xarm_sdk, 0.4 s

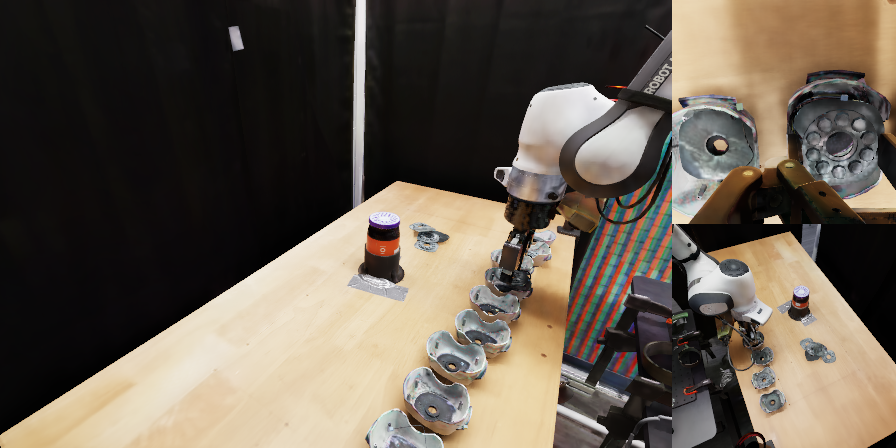R 415 7 55, -1 0 -100, 2 100 0, 53. Camera 338 646 442, 57 -68 -46, -77 -64 0
arm.set_servo_cartesian([415.2, 6.8, 55.2, 179.9, -0.4, 178.8])
arm.set_gripper_position(510)

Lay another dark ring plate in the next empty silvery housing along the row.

arm.set_servo_cartesian([412.2, 9.1, 46.3, 179.8, -0.3, 178.9])
arm.set_gripper_position(384)
